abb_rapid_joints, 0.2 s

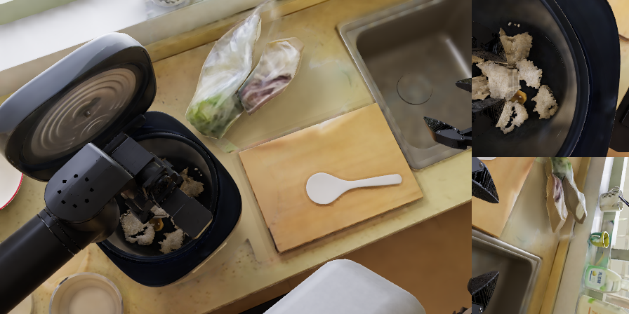R joints 3 -8 -46 -130 31 47 93, 384 -445 188, 77 30 -57, 39 -92 3, 92. L joints -78 43 -90 -109 -14 5 -84, 412 99 117, -1 -2 -100, -45 89 -1, 49. Camera 161 51 1060, 28 -12 -95, -38 -93 0
T_ROB_R: MoveAbsJ [2.6,-7.9,-46.5,-130.0,31.3,46.8,92.8], vmax, fine, tool0;
T_ROB_R: g_MoveTo 92.4;
T_ROB_L: MoveAbsJ [-78.5,42.9,-89.7,-108.7,-14.1,5.3,-83.7], vmax, fine, tool0;
T_ROB_L: g_MoveTo 49.0;

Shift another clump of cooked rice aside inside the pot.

T_ROB_L: MoveAbsJ [-77.8,42.6,-89.4,-109.9,-13.4,8.6,-84.0], vmax, fine, tool0;
T_ROB_L: g_MoveTo 5.3;
